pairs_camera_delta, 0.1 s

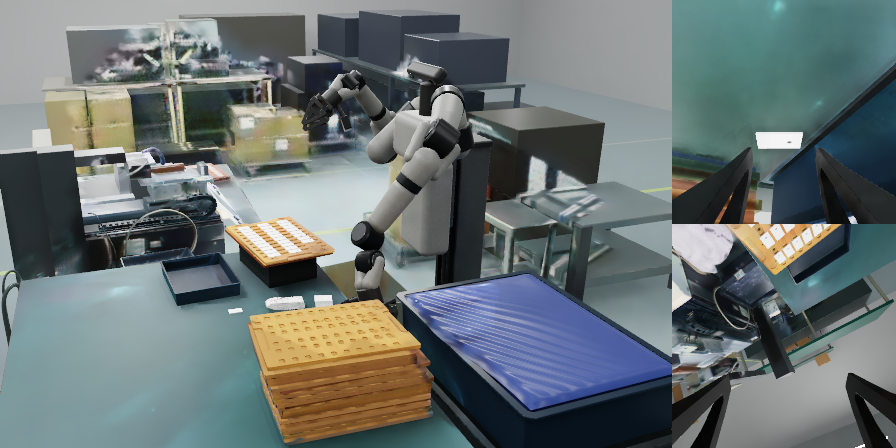R -93 -308 2134, -70 71 -5, 1 -6 -100, 89. L 110 278 1636, 26 96 11, 69 -26 68, 48. Camera 846, 0 -94 -34

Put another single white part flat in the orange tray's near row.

L: position x=-5 y=-1 z=-1 rotation rx=-0.4 ry=+0.3 rz=+1.1 grip=+1
